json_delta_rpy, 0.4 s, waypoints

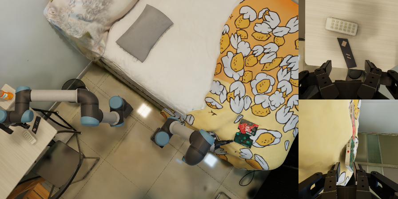R 325 -702 -76, 73 -67 -15, 15 -6 99, 28. L -523 614 164, -16 2 -99, -10 99 4, 67. Camera -13 -123 1558, 12 10 -99, 61 -79 0

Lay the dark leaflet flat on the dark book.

{"right": {"position": {"x": 27.9, "y": -23.1, "z": 8.0}, "rotation": {"roll": -0.3, "pitch": -0.2, "yaw": 0.0}}, "left": {"position": {"x": -5.9, "y": 3.6, "z": -71.6}, "rotation": {"roll": -1.6, "pitch": -9.5, "yaw": 18.3}, "grip": 0.63}}
